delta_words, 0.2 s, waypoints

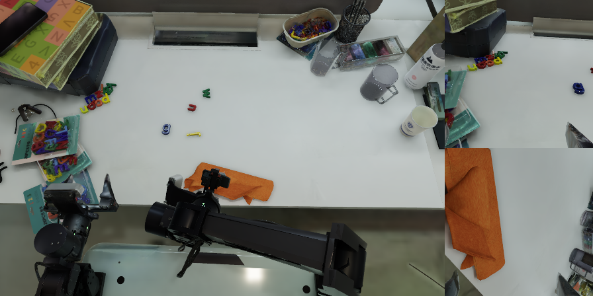R -10 731 204, 24 69 68, 21 -72 66, 70. L -327 744 230, 1 18 98, 100 -4 -1, 88. Camera 868, 0 92 39, 100 0 0

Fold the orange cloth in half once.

done
